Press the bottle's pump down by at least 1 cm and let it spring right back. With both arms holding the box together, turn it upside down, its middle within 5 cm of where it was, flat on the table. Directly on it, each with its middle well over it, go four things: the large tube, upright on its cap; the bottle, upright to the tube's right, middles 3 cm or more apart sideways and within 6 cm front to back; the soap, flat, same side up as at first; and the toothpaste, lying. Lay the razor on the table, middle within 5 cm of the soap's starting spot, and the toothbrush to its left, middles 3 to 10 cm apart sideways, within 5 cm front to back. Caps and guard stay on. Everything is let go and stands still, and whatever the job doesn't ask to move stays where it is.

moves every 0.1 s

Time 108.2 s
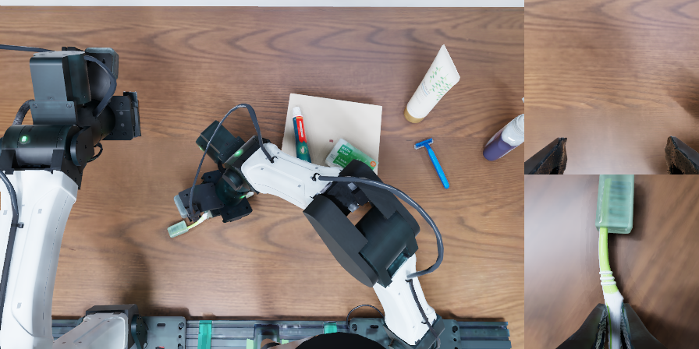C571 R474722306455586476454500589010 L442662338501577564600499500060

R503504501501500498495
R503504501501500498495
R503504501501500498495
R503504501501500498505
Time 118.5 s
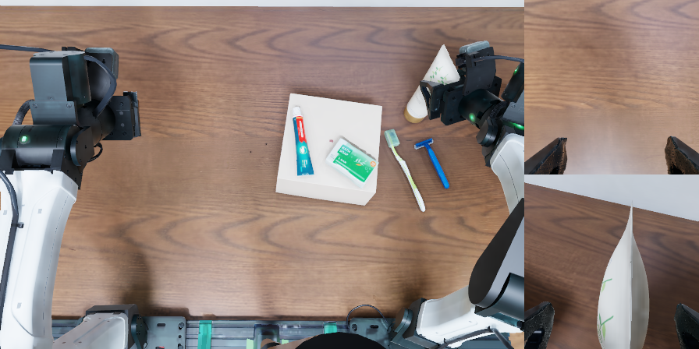C571 R585683366471553580594501534075 L442662338501577564600499500060

R501504522500504499500
R504504513500504499500
R505504507499504498500
R505504503499504498481
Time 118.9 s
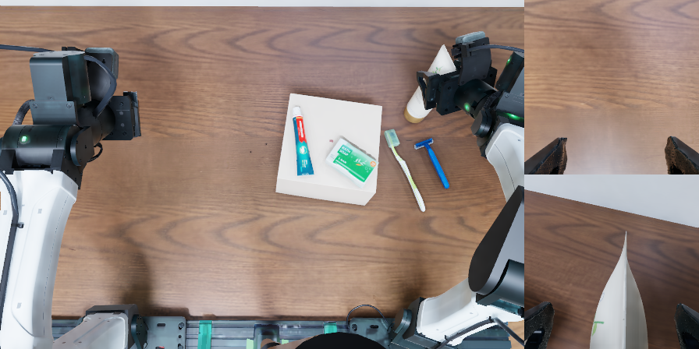C571 R585683370472553580595501532070 L442662338501577564600499500060

R505503502499503498480
R505504501499503499470
R505504501499503499480
R504504501499502499460
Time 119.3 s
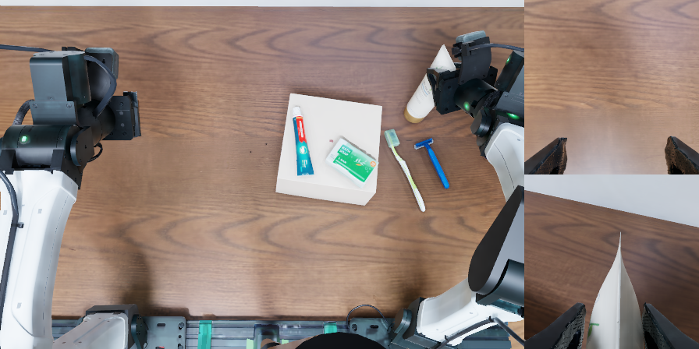C571 R585683370473553580595501531030 L442662338501577564600499500060

R503503501499501499464
R502502500500501499477
R502502500500501499478
R501502500500500499478
R501502500500500499478
R501494499
R500486499
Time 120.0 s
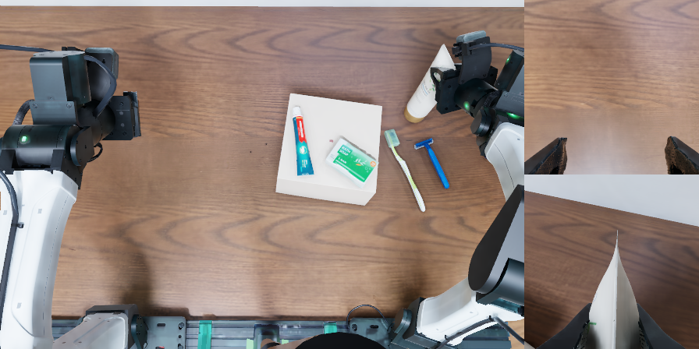C571 R586684371474554580595501530022 L442662338501577564600499500060

R500471499
R500457500
R499458501504499499490
R498459503508498498490
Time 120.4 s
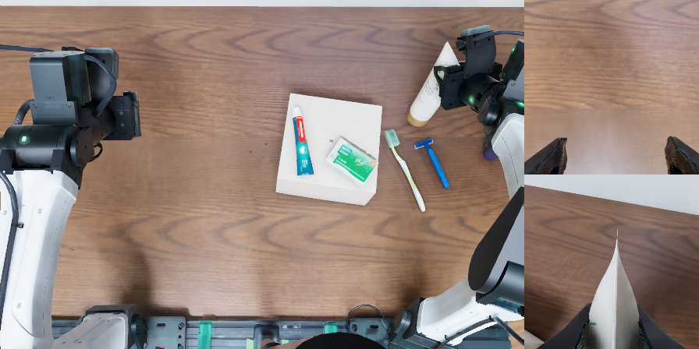C571 R587682370476559577596504528022 L442662338501577564600499500060

R497464501508498499490
R496467500507498499490
R496467500508497499490
R496467500508497499490
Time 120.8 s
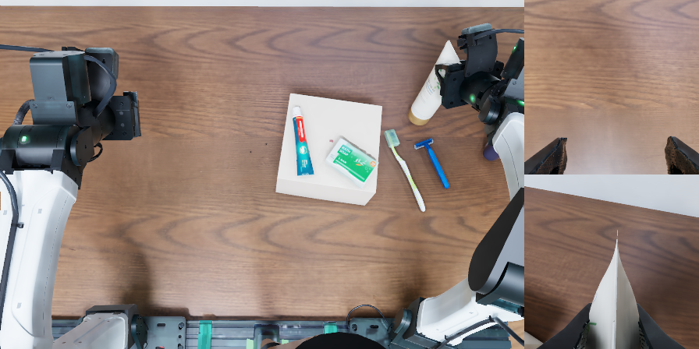C571 R587680370476559577596503528022 L442662338501577564600499500060

R496469500508497499490
R496475500506497500490
R497488500503498500490
R498499499
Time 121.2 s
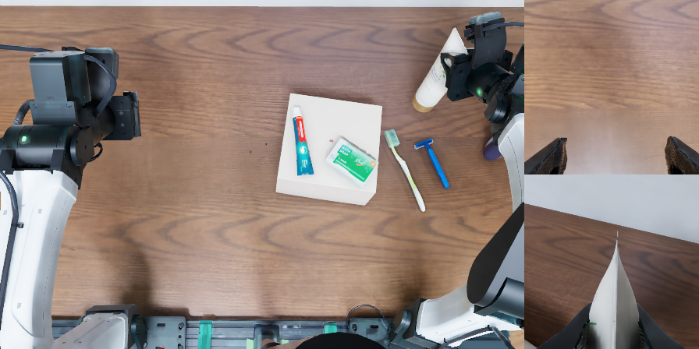C571 R586672371475553581595500530022 L442662338501577564600499500060

R499505499
R500505499
R500505499
R500505499
R500505499
R500505499
R500504499
R500504499
R500504499
R500504499
R500504499
R500504499
R500504499
R500504499
R500504499
R500487500500501500490
R500469501501502500490
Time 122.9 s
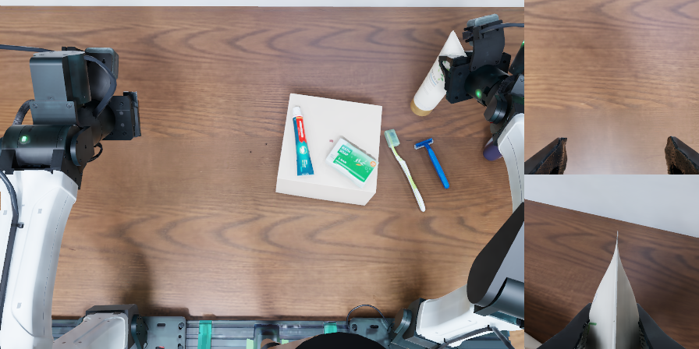C571 R586674369474556579595502530022 L442662338501577564600499500060

R499440502504504499490
R499408507509507497490
R479400502512510497490
R460407494513513498490
